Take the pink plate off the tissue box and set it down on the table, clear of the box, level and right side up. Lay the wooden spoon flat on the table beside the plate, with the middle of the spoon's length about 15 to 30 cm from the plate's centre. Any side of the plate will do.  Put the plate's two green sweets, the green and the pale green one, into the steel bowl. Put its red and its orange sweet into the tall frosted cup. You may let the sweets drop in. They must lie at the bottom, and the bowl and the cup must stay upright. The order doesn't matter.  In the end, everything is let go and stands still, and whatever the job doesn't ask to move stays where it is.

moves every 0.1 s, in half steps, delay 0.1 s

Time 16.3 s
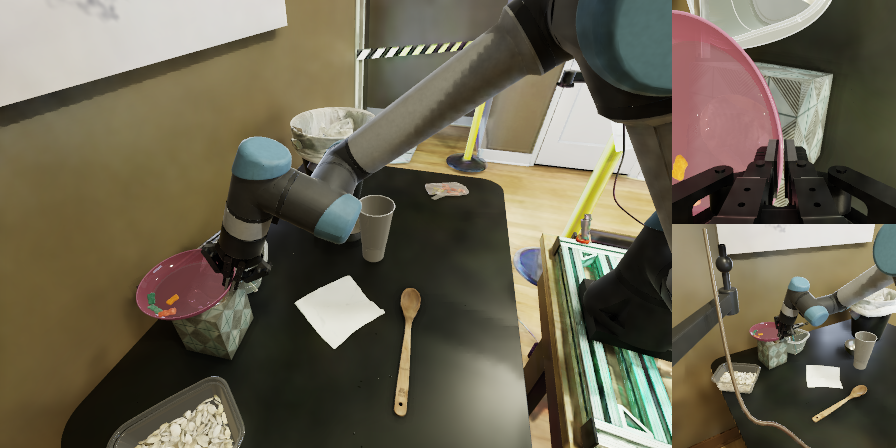C537 R444614361462592505592539490004

R600428491
R600426491
R601426492
R601426492
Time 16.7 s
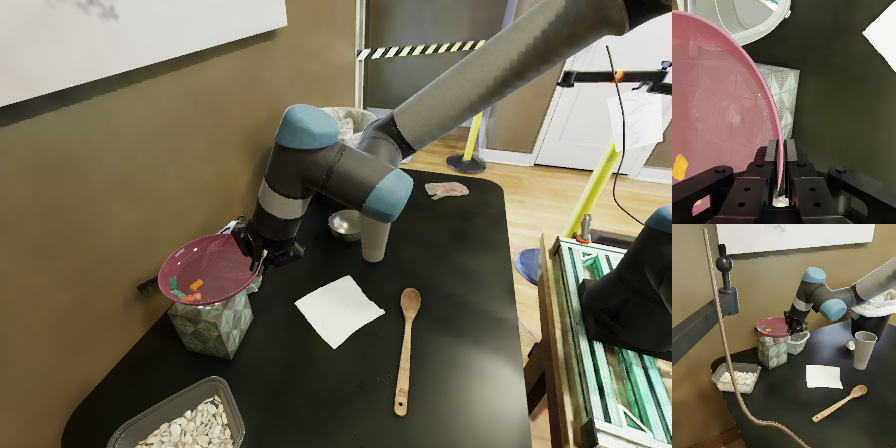C537 R461602359461592505591540490004

R601426492
R600426491
R602428490
R603428491
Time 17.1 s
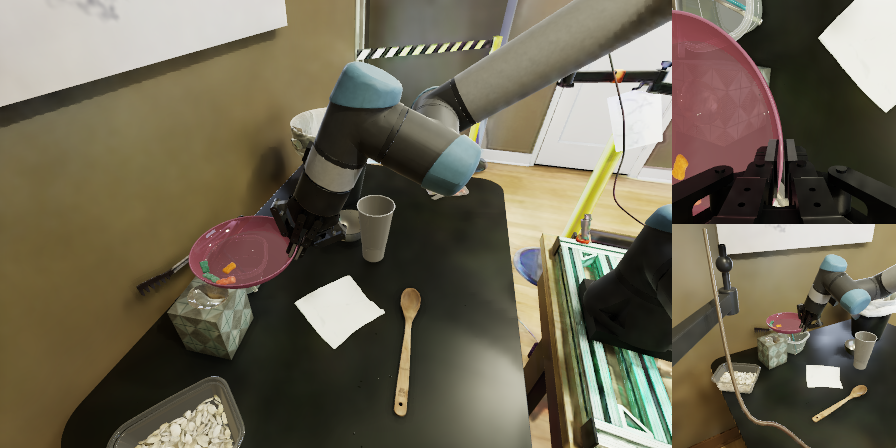C537 R479590357460592505591540490004

R603428491
R601428492
R590436492
R579444493
